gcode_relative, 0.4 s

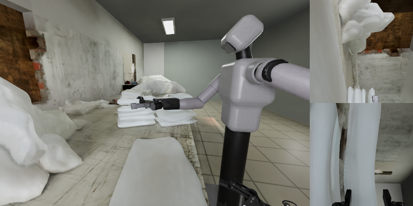R 697 -261 217, 74 -67 -1, 1 -1 100, 46. L 219 482 110, 91 -42 0, 0 0 100, 70. Camera 350 794 426, 18 -96 -20, -98 -18 0

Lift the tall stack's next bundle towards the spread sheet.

T1 G91 G1 X-0.6 Y0.4 Z-1.4 A0.0 B0.0 C0.0 S32.3
